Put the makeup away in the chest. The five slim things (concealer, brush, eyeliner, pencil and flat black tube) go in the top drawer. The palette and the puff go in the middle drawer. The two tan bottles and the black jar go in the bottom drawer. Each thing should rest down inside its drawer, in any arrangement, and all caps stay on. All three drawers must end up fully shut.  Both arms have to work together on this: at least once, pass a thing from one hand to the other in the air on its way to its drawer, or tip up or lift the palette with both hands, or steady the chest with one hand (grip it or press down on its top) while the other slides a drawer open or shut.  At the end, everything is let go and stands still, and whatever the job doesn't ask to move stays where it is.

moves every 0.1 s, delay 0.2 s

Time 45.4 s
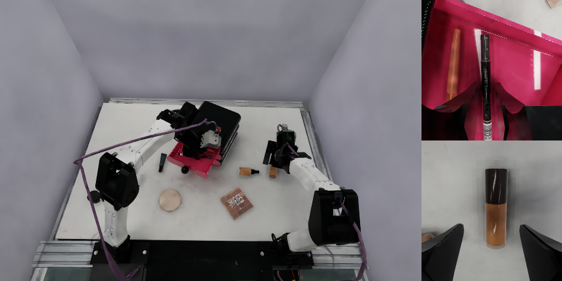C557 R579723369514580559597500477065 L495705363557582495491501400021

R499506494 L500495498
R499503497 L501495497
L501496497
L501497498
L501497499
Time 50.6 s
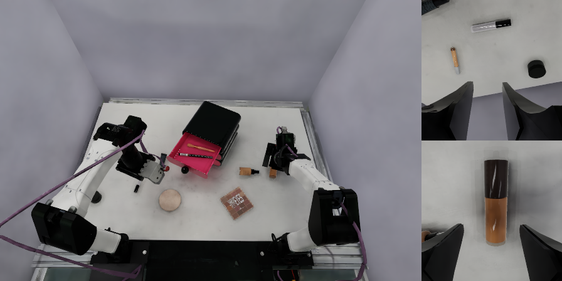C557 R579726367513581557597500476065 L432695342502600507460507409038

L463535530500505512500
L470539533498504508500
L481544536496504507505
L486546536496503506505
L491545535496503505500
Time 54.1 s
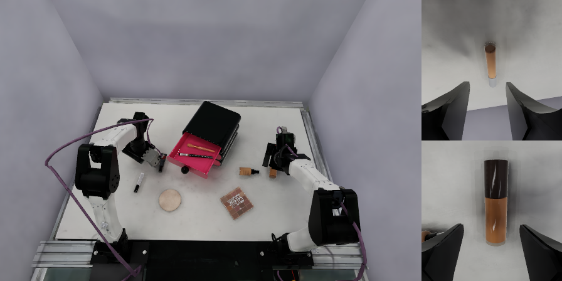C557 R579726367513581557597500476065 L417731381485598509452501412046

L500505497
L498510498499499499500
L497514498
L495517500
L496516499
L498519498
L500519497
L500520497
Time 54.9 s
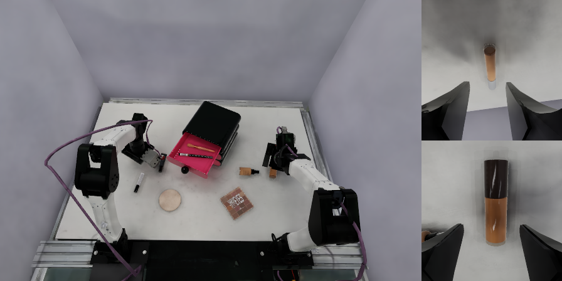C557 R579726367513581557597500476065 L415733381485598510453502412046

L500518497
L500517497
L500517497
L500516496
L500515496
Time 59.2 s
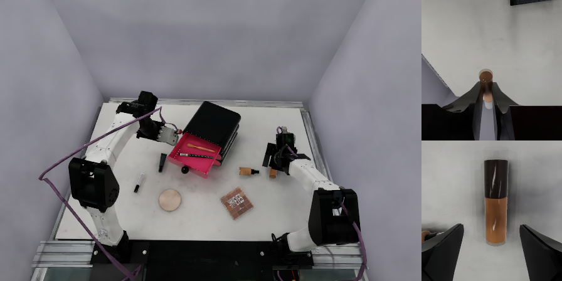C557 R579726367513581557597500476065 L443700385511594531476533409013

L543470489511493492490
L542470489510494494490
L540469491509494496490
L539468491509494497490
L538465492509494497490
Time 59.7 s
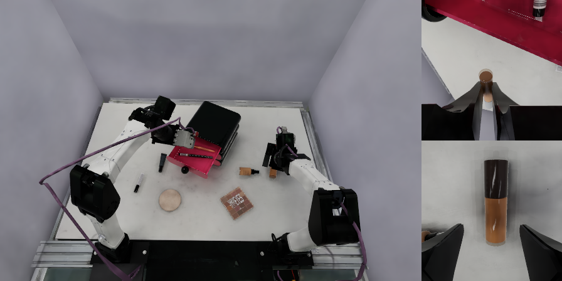C557 R579726367513581557597500476065 L460696378517592535481538409013

L539465492509495498490
L538469491507495498490
L538476491506495499490
L538480490505495500490
L538480490505495500490
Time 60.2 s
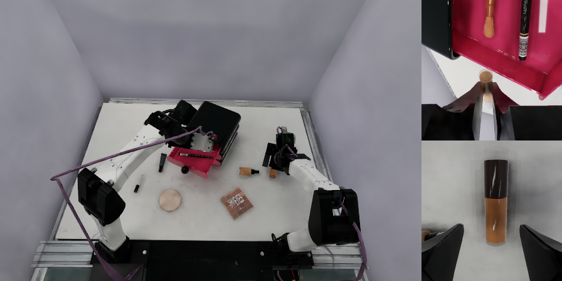C557 R579726367513581557597500476066 L477690372519590538483542411013

L539482491505495500490
L538484492505495499490
L529496498505495499490
L519505503505495499490
L509503507506495499490
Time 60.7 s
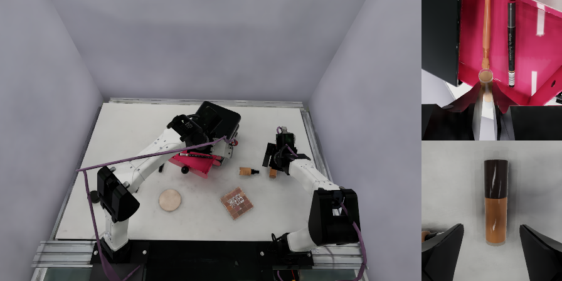C557 R579726367513581557597500476065 L493690366518591538482541411013

L505505510507495498490
L505507511507496498490
L505508510506497498490
L506503511507498497490
L507498511508498496490
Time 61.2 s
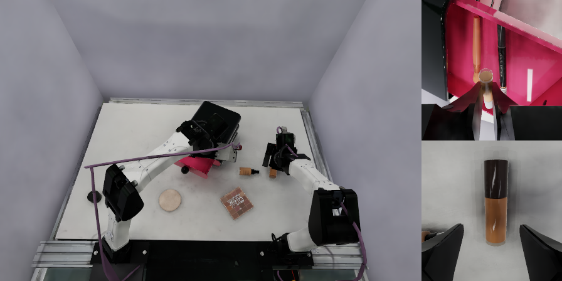C557 R579726367513581557597500476065 L495697365515592537484539409013

L506497511508498497490
L505495511507498497490
L505493510508498496490
L505493510507498497490
L504493509507498497490
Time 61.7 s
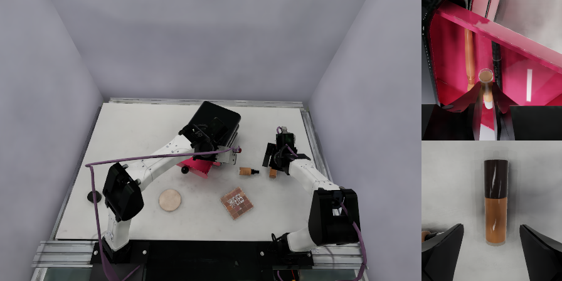C557 R579726367513581557597500476066 L496702366515592537484539409013

L504490508506499497490
L504490507506499497514
L504489506506499497513
L504489506505499497512
L504489504504499497500
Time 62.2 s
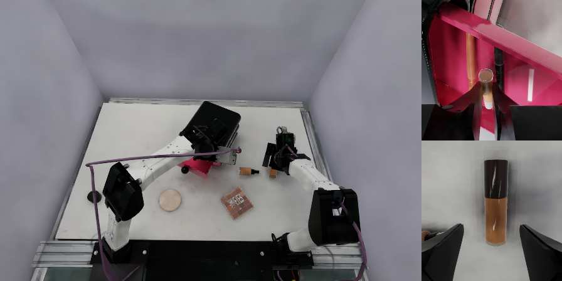C557 R579726367513581557597500476065 L496703367515591539485541410018

L503489503504499497500
L503490503504499497500
L503490503504499497500
L502490502503499498500
L501491501503500498500
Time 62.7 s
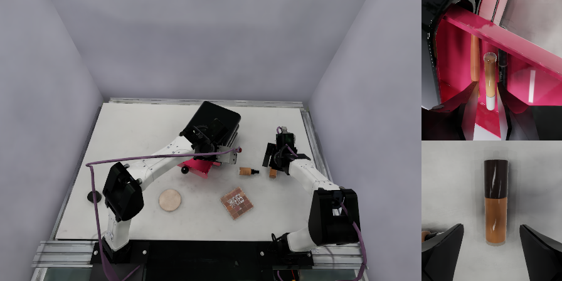C557 R579726367513581557597500476065 L496703368515590541485543411024

L501492501
L501493501
L500497501
hold
L499502500
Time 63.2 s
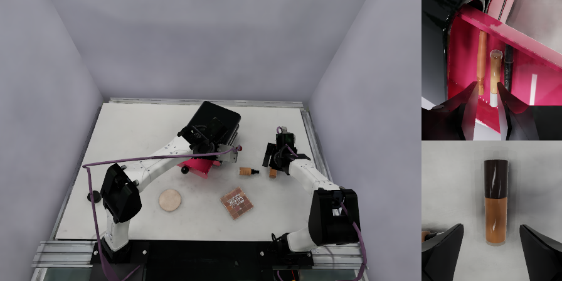C557 R579726367513581557597500476066 L497700368518588543487546412024

L499502500
L499502500
L499502500
L500502500
L500502500
L500502500
L500502500
L500502500
L500502500
L500502500
L500502500
L500502500
hold
L500502500
L500502500
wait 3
L489483492
L479464485
L466455481499497499500
L457446480500494496500
L454451481500487491500
L450464482499481489500
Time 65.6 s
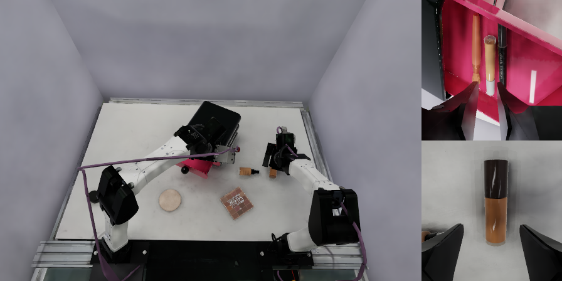C557 R579726367513581557597500476066 L493696365516589542486545412024

L451485479496477487505
L453499476494475486505
L457507477495474485507
L461507480497473482500
L466510486499473481506
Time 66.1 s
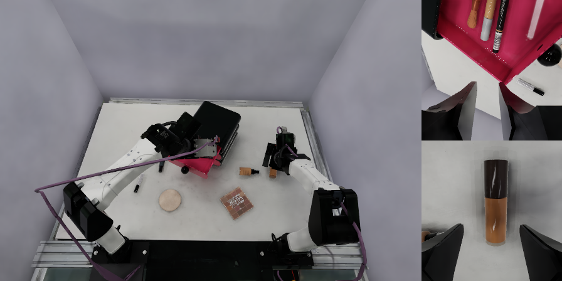C557 R579726367513581557597500476066 L474686359515588546509545411029

L468512490500473480500
L471517495501473480506
L474520498501474480500
L476522501501474479506
L478522504502474479500
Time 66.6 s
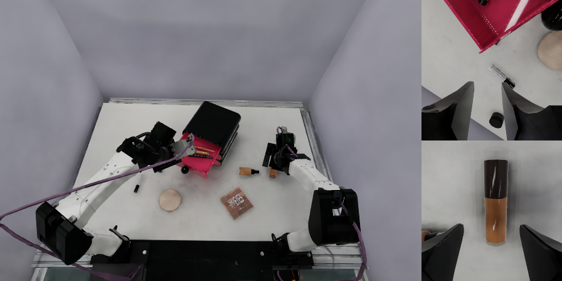C557 R579726367513581557597500476066 L457694352512588547543538418036

L479523506503474479506
L481524507503474479500
L482524509504475480506
L483524510504475480500
L483524511504475480500
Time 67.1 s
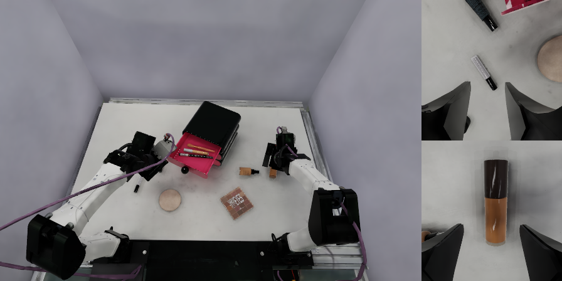C557 R579726367513581557597500476066 L445708350510587549572527436044

L482524512504475480500
L491512512505482484500
L492510513506483485500
L494509513505485486500
L492513511504485486500
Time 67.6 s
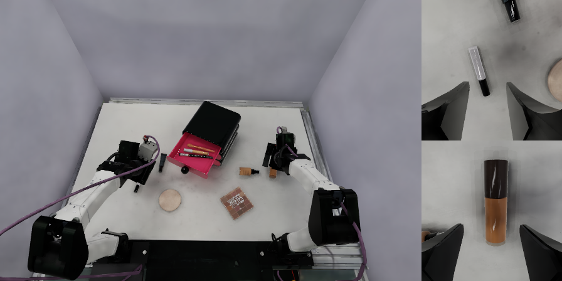C557 R579726367513581557597500476066 L435720351508586551592513463047

L493509509503488489500
L497507509503493491500
L498505509503496493500
L497506508503497494500
L496507506502497495500
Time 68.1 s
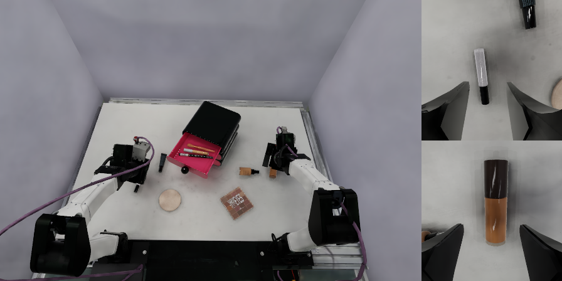C557 R579726367513581557597500476066 L431725352509584553596507474047

L497506506502498495500
L497505506502499496500
L497505506502499496500
L497505505502500496500
L499503505502500496500
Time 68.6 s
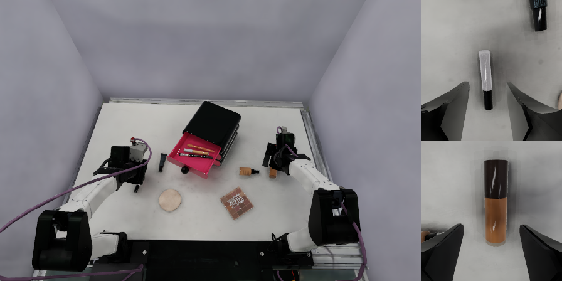C557 R579726367513581557597500476066 L429728352508584554597505478047

L501501505502501497500
L502499505503501497500
L503499505502501497500
L502499504502501497500
L502498504502501497500
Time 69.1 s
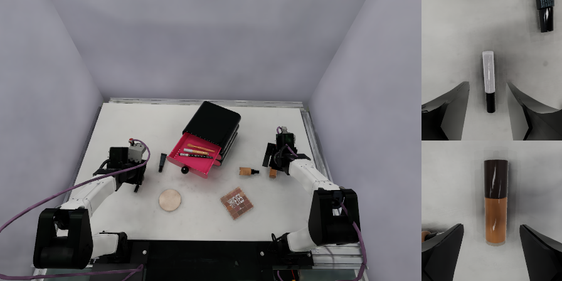C557 R579726367513581557597500476066 L428729353509584554598504479047

L502498504502501498500
L501498503
L501499502
hold
hold
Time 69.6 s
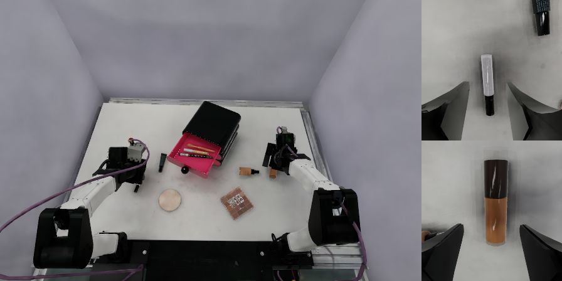C557 R579726367513581557597500476066 L428729354511582556597502478047

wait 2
L499505499
L498510499500499500500
L498515498
L498518497499498500500
L499511499
L499509501
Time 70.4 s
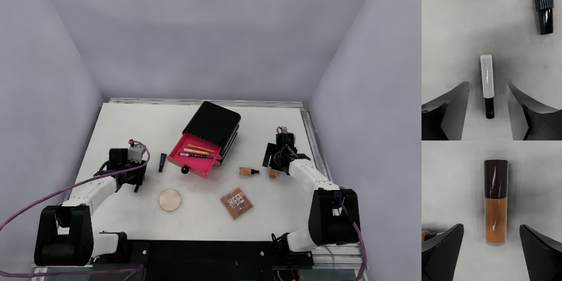C557 R579726367513581557597500476066 L428732353511583555598502478047

L499507503
L499509502
L499508500
L499507500
L499507501
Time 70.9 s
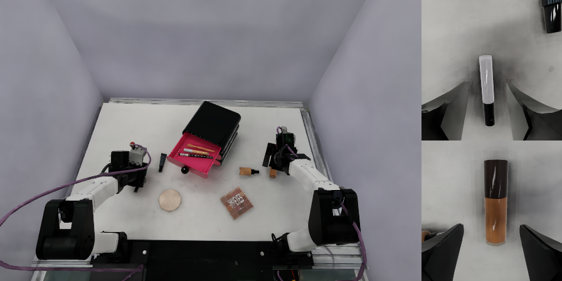C557 R579726367513581557597500476066 L428736353511583555598502478047

L499506501
L499506500
L499504500
L499504500
L499503499
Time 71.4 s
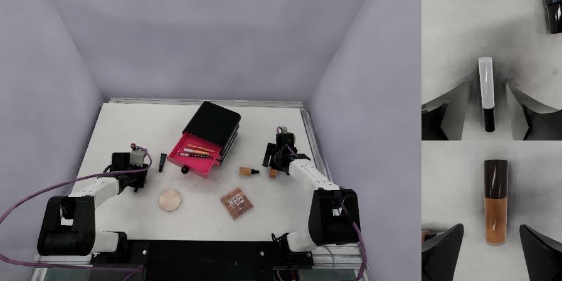C557 R579726367513581557597500476066 L428738353511582555598502478047

L499503498
L499504496
L499504496
L499503496
L499503496
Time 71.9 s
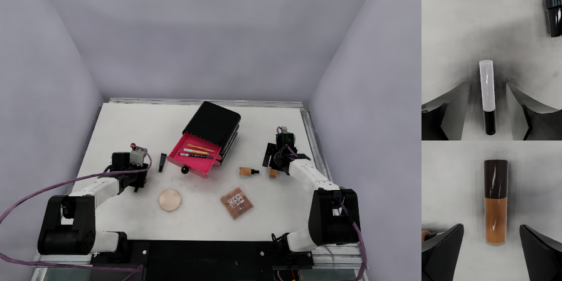C557 R579726367513581557597500476066 L428738354511582557598502478047

L499503496
L499503496498499500460
L499503496498499500460
L499503496498499500463
L499503496498499500486
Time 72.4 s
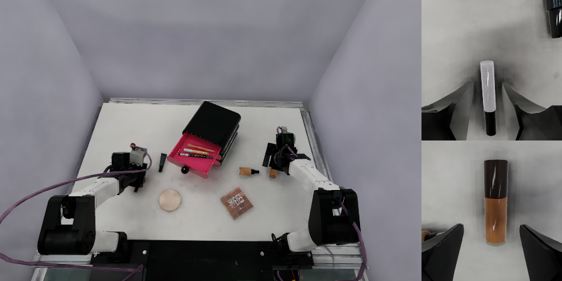C557 R579726367513581557597500476066 L428738354511581557598502479026

L499503496498499501486
L499503496498500501486
L499503496
L500503496
L500503496
L500503496
L500503496
L500503496
L500503496
L500503496
L507482499
L514461503
L521442508
L528424519
L521436521505499499490
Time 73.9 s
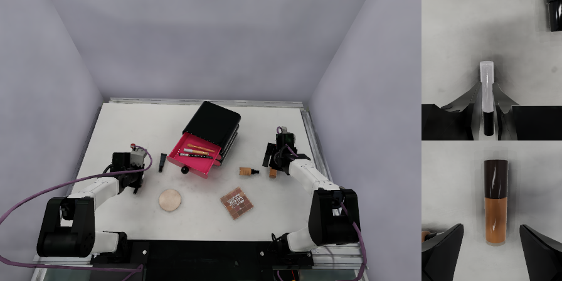C557 R579726367513581557597500476066 L429736352510584553598502479014

L521440518504502499490
L521443513501505499490
L528435517501513498490
L533429523503519496490
L535436518501523495490
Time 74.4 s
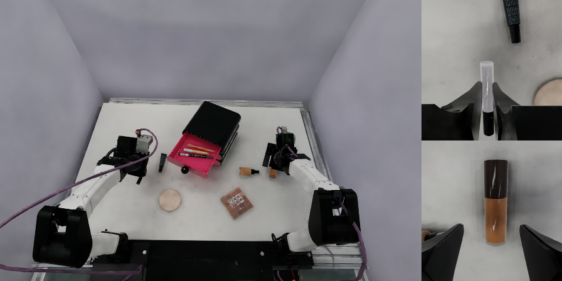C557 R579726367513581557597500476066 L437717357511585551597501476014

L538442512498527495490
L543446510498530494490
L545447510498531494490
L547453507499530493490
L548458505499529493490
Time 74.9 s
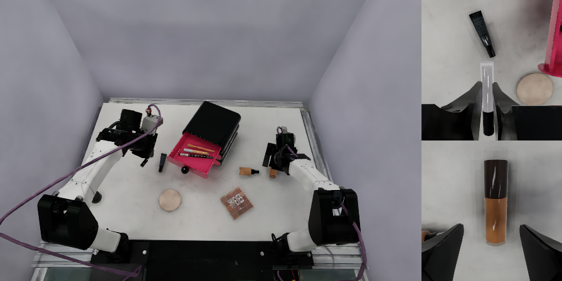C557 R579726367513581557597500476066 L448698365525586545589497455014

L550466502500527493490
L551470502500526493490
L552477502501526493490
L552482503501526492490
L552487502501526492490
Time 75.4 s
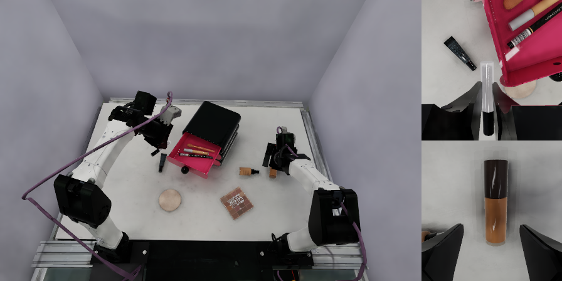C557 R579726367513581557597500476066 L463690368540587530573490433014

L552490501501525491490
L552491499502525491490
L553492497502525490490
L552491493502525490490
L551492489502525489490
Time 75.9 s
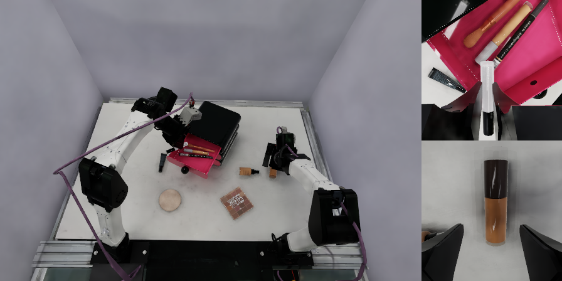C557 R579726367513581557597500476066 L479694369548587513554483417014

L544493481502525489490
L537493476502524489490
L529490479503520490490
L522494482502517491490
L517499484501514492490
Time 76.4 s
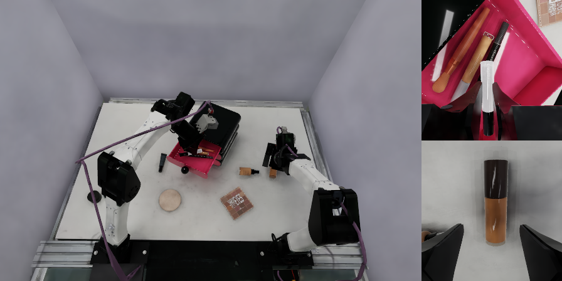C557 R579726367513581557597500476066 L492698364554584499531478408014

L514501485500513492490
L515499488501512492490
L516495491503511491490
L517492493503510491490
L516494494503509491490
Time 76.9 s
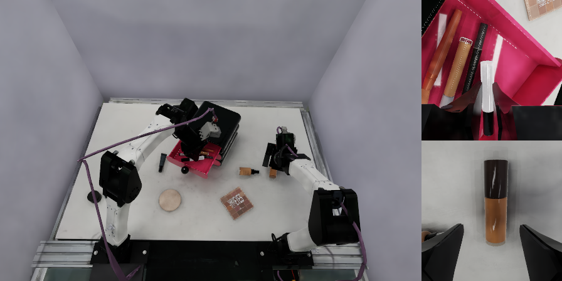C557 R579726367513581557597500476066 L494702359554584490521475405014

L516492496503509491490
L515494496503508491490
L515492497503507491490
L515493497503507492490
L515491497503506492514
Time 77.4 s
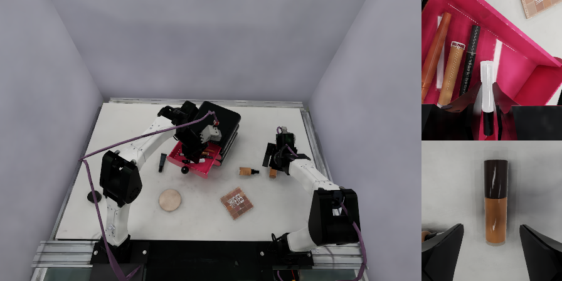C557 R579726367513581557597500476066 L494705358554583487516475405014

L514491497503506493513
L513491497503505493512
L511492498503505494500
L511492498503505494500
L511493498503505495500
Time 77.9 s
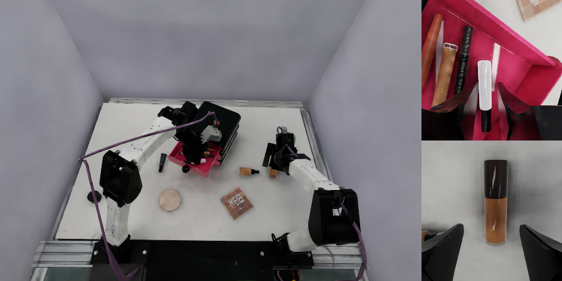C557 R579726367513581557597500476066 L495704358556581486514474404025

L511493498503505495500
L511493498503505495500
L511493498503505495500
L511493498503504495500
L511493498503504495500
L511493498503504495500
L511493497503504495500
L510493497503504495500
L510493497502504495500
L510493497502505495500
L510493497502504495500
L505474500502502496500
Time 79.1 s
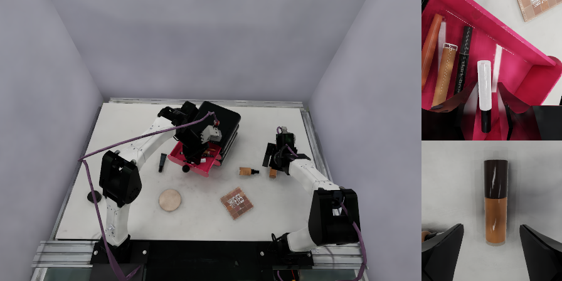C557 R579726367513581557597500476066 L495704358557581487513475404025

L501455503502499497500
L489451507501492500500
L478454511501485502500
L464470510498479506500
L457477512498476508500
L458475514501476508500
L460473514503476507500
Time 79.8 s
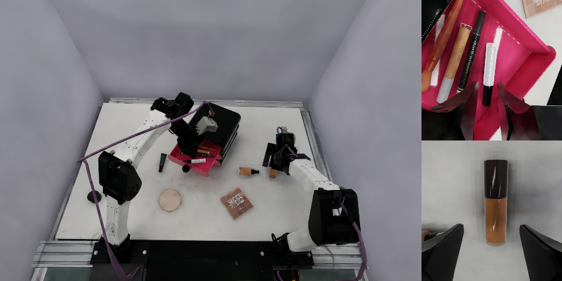C557 R579726367513581557597500476066 L487697362553585492531472409025

L461472515504476507507
L460473516504475507507
L459475516503475508509
L459476517503475508500
L458478519504475509506
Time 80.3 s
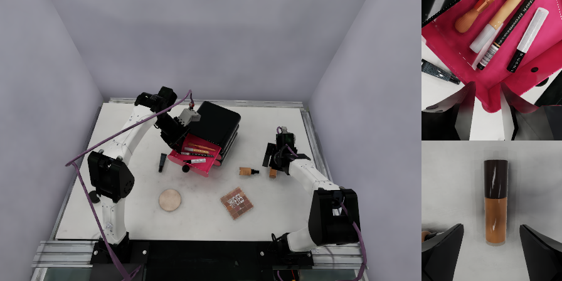C557 R579726367513581557597500476066 L473696368543590502557475422032

L460481520504475509500
L461487519503475509506
L461492519503475509505
L463502519502475509507
L465509518502475510500
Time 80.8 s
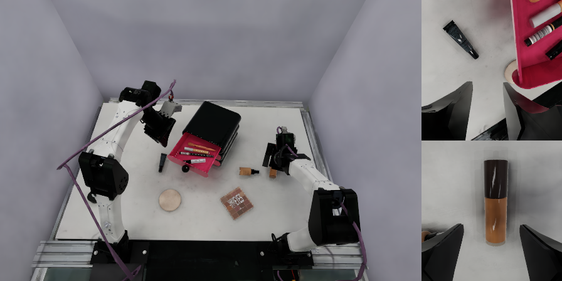C557 R579726367513581557597500476066 L455695375527595512583484446041

L473519516502475510506
L479529513502474510500
L490534510503474510506
L498532510506474510500
L505527511509480508500
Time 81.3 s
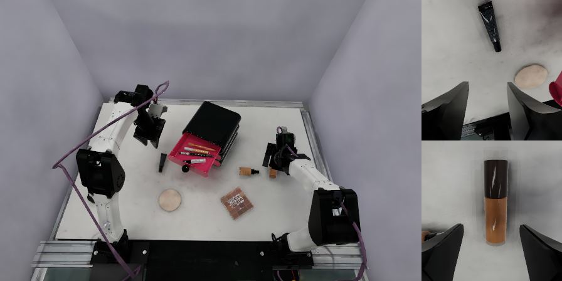C557 R579726367513581557597500476066 L444705375511599511595493471048

L511523511511486505500
L515518512512493502500
L515512513513496500500
L513505515514498499500
L511495517514499498500
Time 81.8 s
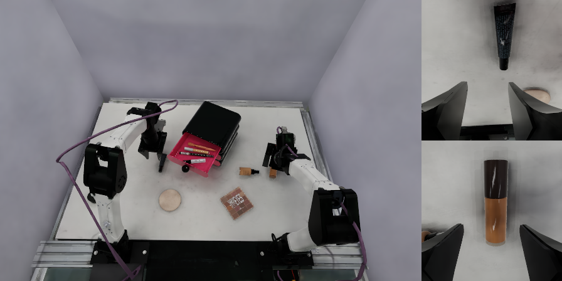C557 R579726367513581557597500476066 L443724372498600506599502490051

L511491516513500498500
L511488517513500498500
L510489514511501498500
L510490512510501499500
L509489512510501499500
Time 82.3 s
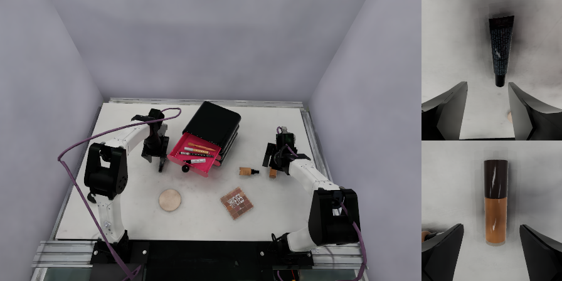C557 R579726367513581557597500476066 L445731371498600509600503492051

L509490512510501499500
L509490511509501499500
L509489512509501498500
L509486513509501498500
L508485513509501498500
